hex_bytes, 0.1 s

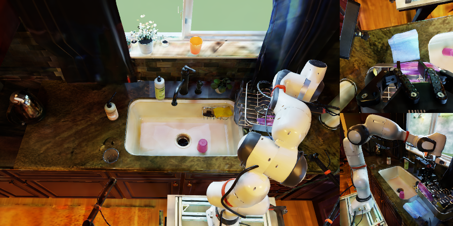R 601 1128 640, 2 98 -21, -98 5 17, 44. Camera 1423, 0 86 52, 100 0 0

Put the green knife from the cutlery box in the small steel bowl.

73872C85881384580780B
